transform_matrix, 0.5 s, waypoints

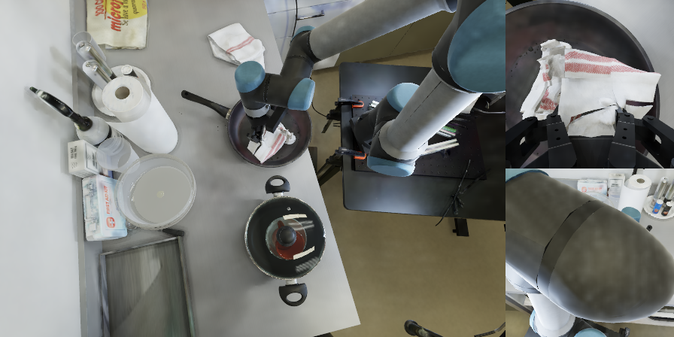R 391 -79 97, -14 14 -98, 70 71 0, 48. Camera 523 262 919, -7 -27 -96, -97 24 1
matrix: -0.695 0.704 -0.143 0.391 0.690 0.710 0.144 -0.079 0.203 0.001 -0.979 0.097; gripper: 0.048

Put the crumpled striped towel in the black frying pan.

matrix: -0.695 0.704 -0.142 0.410 0.689 0.710 0.144 -0.108 0.203 0.002 -0.979 0.061; gripper: 0.008
